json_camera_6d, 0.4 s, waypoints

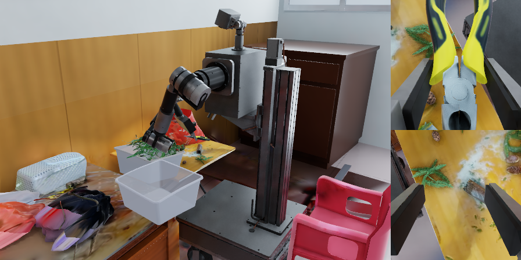R 100 -84 2194, -49 87 3, -48 -30 83, 41. L -6 46 2041, 46 74 49, 42 31 -85, 33. Camera 896, 0 -94 -34
{"right": {"position": [0.100, -0.084, 2.194], "rotation": [-0.732, -0.387, -0.561, -0.476, -0.299, 0.827], "gripper": 0.041}, "left": {"position": [-0.006, 0.046, 2.041], "rotation": [0.784, -0.598, 0.166, 0.418, 0.310, -0.854], "gripper": 0.033}}

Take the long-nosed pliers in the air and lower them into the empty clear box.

{"right": {"position": [0.099, -0.083, 2.192], "rotation": [-0.731, -0.389, -0.560, -0.477, -0.295, 0.828], "gripper": 0.041}, "left": {"position": [-0.046, 0.014, 1.905], "rotation": [0.833, -0.548, -0.074, 0.137, 0.335, -0.932], "gripper": 0.000}}
